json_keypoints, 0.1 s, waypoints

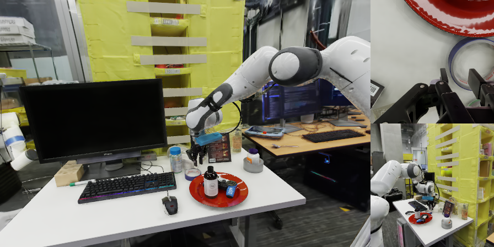R 707 76 65, 0 1 -100, 0 100 1, 34. Camera 17 614 521, 80 -54 -26, -58 -82 -6
{"arm": {"points": [706.8, 75.4, 185.0, 707.1, 49.1, 64.9, 707.0, 103.0, 65.2]}}

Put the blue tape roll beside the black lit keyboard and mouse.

{"arm": {"points": [709.9, 76.4, 169.7, 710.4, 49.4, 49.7, 710.3, 103.0, 49.6]}}
